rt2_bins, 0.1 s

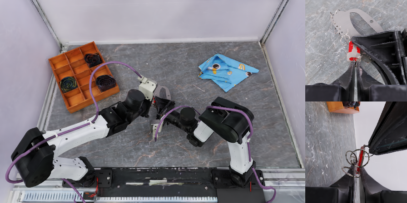R 315 23 103, 55 83 -3, 25 -13 96, 8. L 280 50 146, 74 -44 -51, -52 -85 -2, 2. Camera -164 2 955, 49 4 -87, 1 -100 -4

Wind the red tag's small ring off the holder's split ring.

0 128 128 128 128 128 128 255 129 127 128 134 138 128 255
